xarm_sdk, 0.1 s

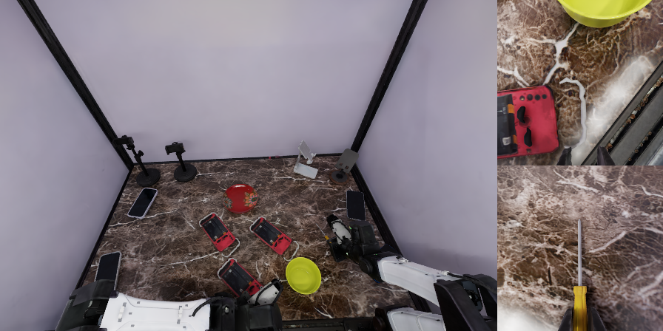R 280 -334 17, 60 24 -76, 34 -94 -3, 11. L 64 -55 65, 29 -35 -89, -77 -64 0, 23. Camera -63 -41 826, 68 0 -73, -3 -100 -3
right.set_servo_cartesian([280.2, -334.1, 17.3, -177.8, -40.3, 18.4])
right.set_gripper_position(98)
left.set_servo_cartesian([63.9, -54.8, 65.2, -179.9, -27.0, -50.1])
left.set_gripper_position(209)

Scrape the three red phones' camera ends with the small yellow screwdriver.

right.set_servo_cartesian([284.8, -337.9, 16.4, -179.3, -42.0, 19.4])
right.set_gripper_position(0)
left.set_servo_cartesian([63.9, -54.3, 65.0, -179.8, -26.9, -50.2])
left.set_gripper_position(215)
